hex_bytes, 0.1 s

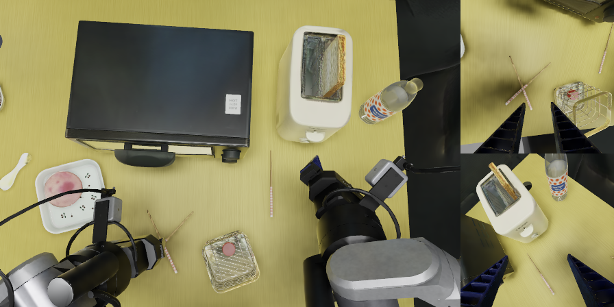R 214 646 63, 19 76 62, 77 28 -57, 85. L -125 738 -65, 28 93 23, 93 -32 17, 39. Camera 872, 4 99 15, 100 -4 0

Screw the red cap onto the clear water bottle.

83E8148298398257DD2AE80283780681F7EE7DBA20
